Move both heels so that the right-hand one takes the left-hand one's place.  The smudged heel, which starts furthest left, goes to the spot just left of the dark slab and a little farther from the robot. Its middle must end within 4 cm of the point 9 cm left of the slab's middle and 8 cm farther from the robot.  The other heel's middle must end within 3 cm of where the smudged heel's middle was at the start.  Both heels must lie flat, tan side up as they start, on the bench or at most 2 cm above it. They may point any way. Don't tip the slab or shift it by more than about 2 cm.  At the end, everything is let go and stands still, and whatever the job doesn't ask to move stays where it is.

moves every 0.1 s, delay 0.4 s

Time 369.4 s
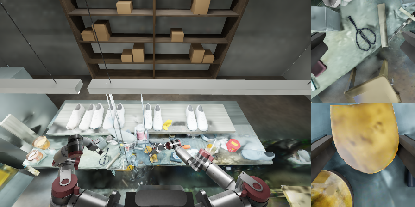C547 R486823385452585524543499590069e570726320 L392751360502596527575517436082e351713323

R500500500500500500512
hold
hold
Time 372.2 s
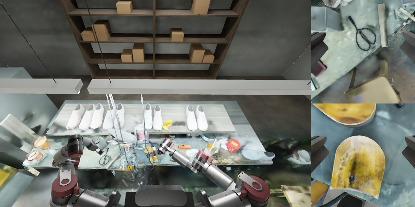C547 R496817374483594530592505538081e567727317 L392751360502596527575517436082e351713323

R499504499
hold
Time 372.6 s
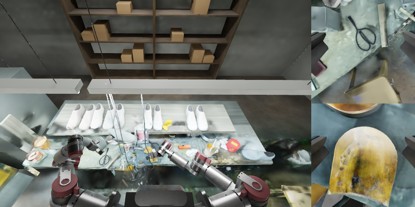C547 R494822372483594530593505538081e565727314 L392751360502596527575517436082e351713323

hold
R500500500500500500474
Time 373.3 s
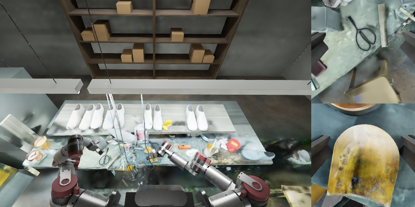C547 R494823371483594530592505538072e565727314 L392751360502596527575517436082e351713323

R508495506
R515490511
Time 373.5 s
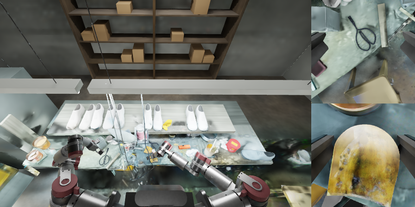C547 R494823371483594530592505538069e565727314 L392751360502596527575517436082e351713323

R530488520500506500490
R539488527500512500490
R549494534500518499490
R553499538500522499490
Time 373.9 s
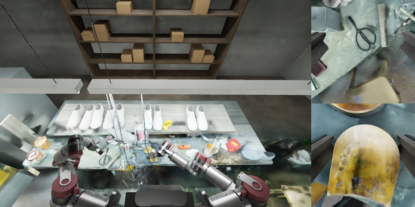C547 R495821372482594530592505539069e567728315 L392751360502596527575517436082e351713323

R551501536500518500490
R546502532500512500490
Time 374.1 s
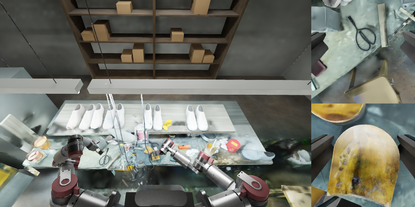C547 R501818377484594531594505534069e571730318 L392751360502596527575517436082e351713323

R530509521500507500490e509503502
R515515510e500503496
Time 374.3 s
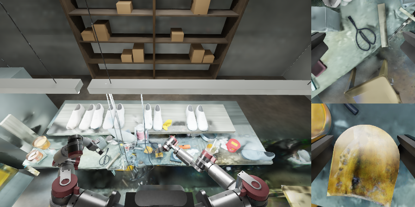C547 R511818383489594533598505520069e576730321 L392751360502596527575517436082e351713323

R505514501
R501510500
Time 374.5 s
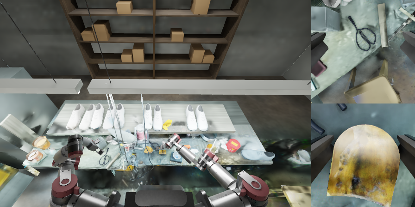C547 R521818391492594534600505509069e580730323 L392751360502596527575517436082e351713323

R500505500
hold
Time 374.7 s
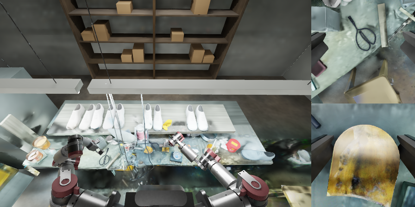C547 R528820395494594535600504504069e582731324 L392751360502596527575517436082e351713323

hold
hold
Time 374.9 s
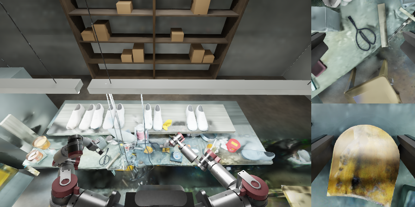C547 R528822395494594535600505504069e581731323 L392751360502596527575517436082e351713323

R499500500500500500514
R500500500500500500514
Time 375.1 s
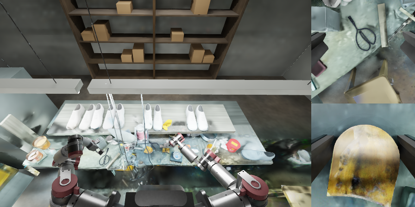C547 R528823395494594534600505504069e581731323 L392751360502596527575517436082e351713323

R500500500500500500512
hold
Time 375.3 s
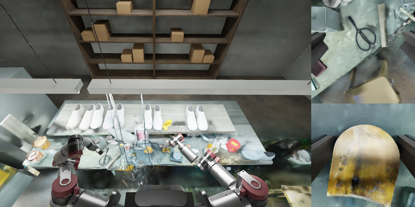C547 R528823395494594534600505504069e581731323 L392751360502596527575517436082e351713323

hold
hold
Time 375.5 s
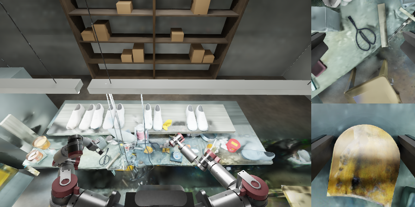C547 R528823395494594534600505504074e581731323 L392751360502596527575517436082e351713323

hold
R500489500
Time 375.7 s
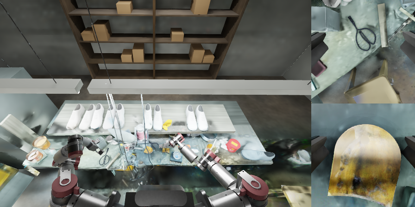C547 R528823395494594534600505504081e581731323 L392751360502596527575517436082e351713323

R500480500
R502464494
R504452488
R507452480
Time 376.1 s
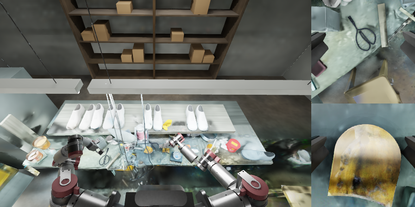C547 R528823395494594534600505504081e581731323 L392751360502596527575517436082e351713323

R509455475
R508469480e504507494
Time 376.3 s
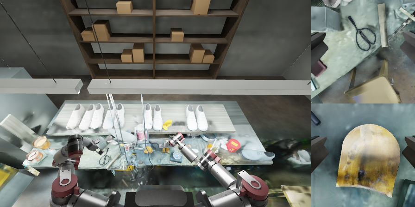C547 R527817394494594534600505504081e582731323 L392751360502596527575517436082e351713323

R506480487e499505493
R502492492
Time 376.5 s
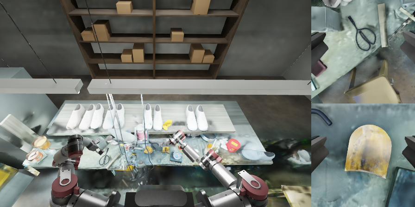C547 R528806391494594534600505504081e585732324 L392751360502596527575517436082e351713323

R500498498
hold
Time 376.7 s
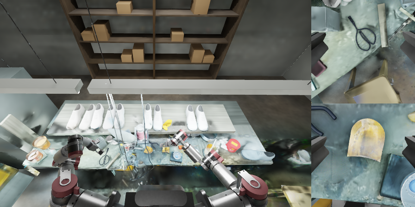C547 R529798386494594535600505504081e587733324 L392751360502596527575517436082e351713323

hold
hold
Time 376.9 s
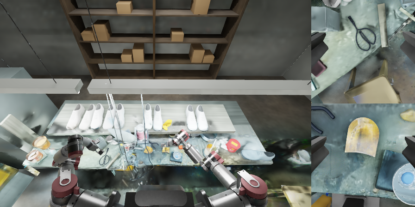C547 R531795384494594535600505504081e587734323 L392751360502596527575517436082e351713323

hold
hold
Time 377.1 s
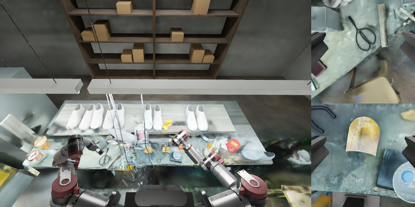C547 R531794384494594535600505504081e587734323 L392751360502596527575517436082e351713323

hold
hold
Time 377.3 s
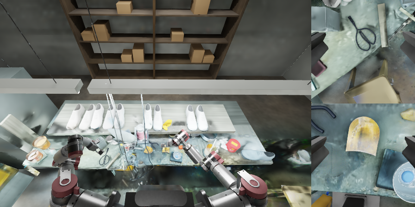C547 R531794384494594535600505504081e587734323 L392751360502596527575517436082e351713323

hold
hold
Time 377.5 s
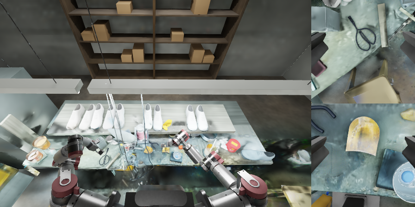C547 R531794384494594535600505504081e587734323 L392751360502596527575517436082e351713323

hold
hold
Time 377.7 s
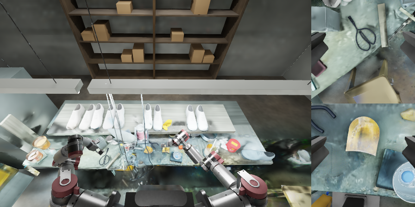C547 R531794384494594535600505504081e587734323 L392751360502596527575517436082e351713323

hold
hold
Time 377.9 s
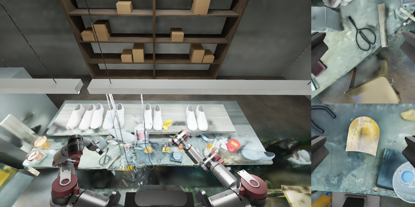C547 R531794384494594535600505504081e587734323 L392751360502596527575517436082e351713323

done
